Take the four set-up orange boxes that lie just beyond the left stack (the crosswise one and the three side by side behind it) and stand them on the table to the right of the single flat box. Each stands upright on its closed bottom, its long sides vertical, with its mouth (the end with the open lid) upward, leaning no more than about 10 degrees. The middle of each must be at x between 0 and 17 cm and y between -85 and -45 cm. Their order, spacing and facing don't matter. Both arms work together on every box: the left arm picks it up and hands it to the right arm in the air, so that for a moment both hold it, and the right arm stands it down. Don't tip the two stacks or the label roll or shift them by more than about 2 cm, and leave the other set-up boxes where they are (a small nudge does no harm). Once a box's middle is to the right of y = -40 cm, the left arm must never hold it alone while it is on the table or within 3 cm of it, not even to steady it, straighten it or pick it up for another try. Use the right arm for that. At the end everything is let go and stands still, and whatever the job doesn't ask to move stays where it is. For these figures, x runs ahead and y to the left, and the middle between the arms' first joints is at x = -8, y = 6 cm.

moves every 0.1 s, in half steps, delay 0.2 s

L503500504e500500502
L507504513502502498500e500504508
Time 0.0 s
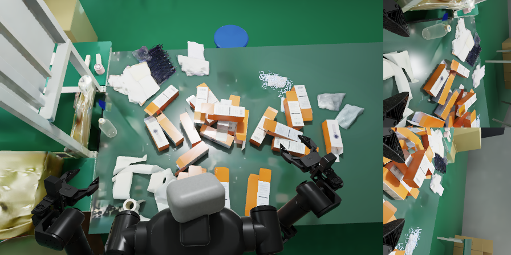C566 R603749348459526588591500542093e576776248 L386751311530558576594497465092e401761215

L514508528503504495500e499508516
L524510540505508493500e499512525
L535512552506510491500e498514533
L543514565506512489500e500516539
L558516574507514486500e499516547
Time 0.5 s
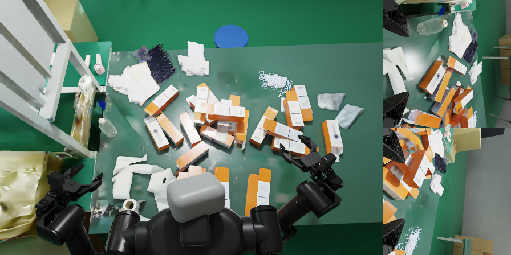C566 R603749348459526588591500542093e576776248 L391754319536554576592494461092e401763220

L572516584507516486500e500518553
L583514590507518484500e502518561
L598510593507522484500e501516567
L612508594507522486500e502512571
L628504591506522487500e504510573
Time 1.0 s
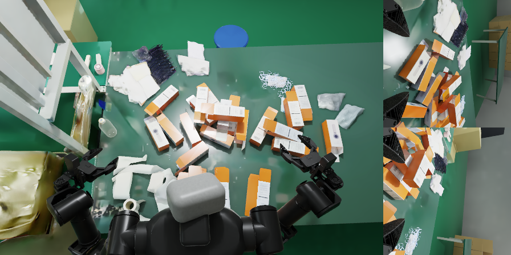C566 R603749348459526588591500542093e576776248 L409758340552544573584485448092e402767233

L639502585504524487500e505506578
L650502576502526489500e506502580
L658502566500526492500e506498580
L663504553499524494500e508494580
L665508541497524496500e509490578
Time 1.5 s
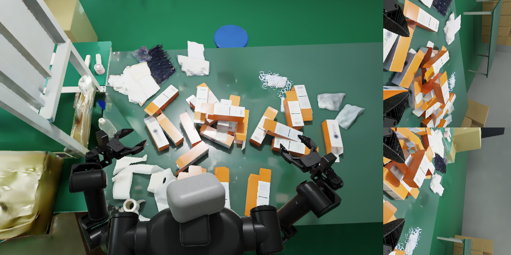C566 R603749348459526588591500542093e576776248 L441759359568536563572479434092e403769250

L664514526496524501500e509484578
L657522512493522505500e507478578
L649530499492520510500e509476574
L633540490493518514500e508472570
L618550481491518516500e507470566
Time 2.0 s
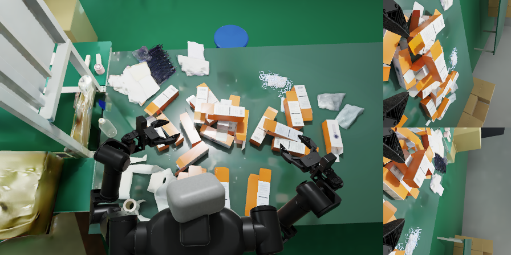C566 R603749348459526588591500542093e576776248 L485763367579539546558476422092e405765271

L599562474490514520500e508466562
L580570472491510524500e507466558
L559576470491510528500e507464554
L539580472494508530500e505464548
L520582476494504530500e502464542
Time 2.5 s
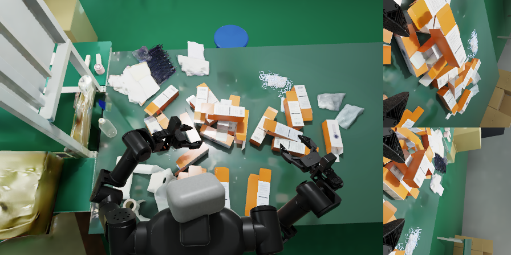C566 R603749348459526588591500542093e576776248 L508777362576555535553478418092e407758285

L502582477494502530500e502464538
L486576482496500531500e500466533
L477570486498500529500e502468530
L472562491499500527500e501472524
L464556495499498525500e500474520
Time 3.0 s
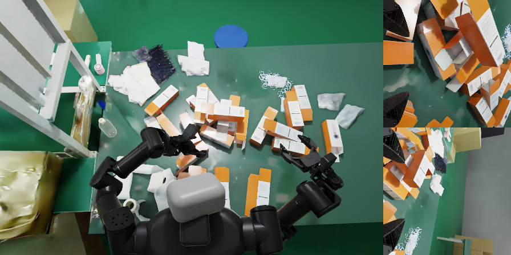C566 R603749348459526588591500542093e576776248 L510797356559575530556488418092e408749295

L467544496498496521500e502478518
L467534500500496518500e501482514
L476524503501498514500e500486510
L486514503502500508500e499492506
L494504501e498496502
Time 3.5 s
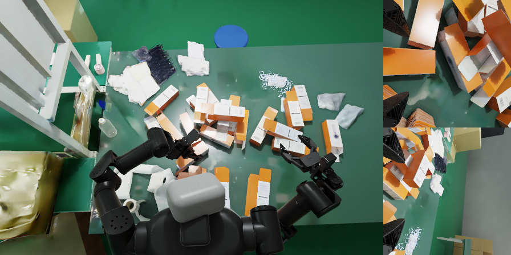C566 R603749348459526588591500542093e576776248 L502810354542585530559499420092e408744299

hold
L498498502
hold
hold
L498510502500500500480
L500524502500500500480
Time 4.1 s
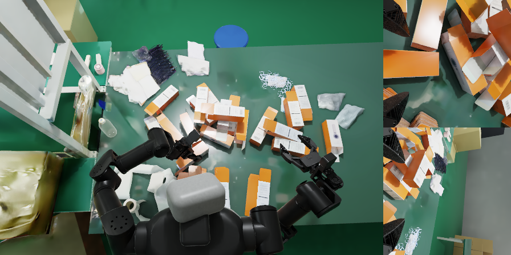C566 R603749348459526588591500542093e576776248 L501810354541586531559500419092e408743300

L498532500500500500483
L499528494498500500493
L499528494
L502532498
L503536495
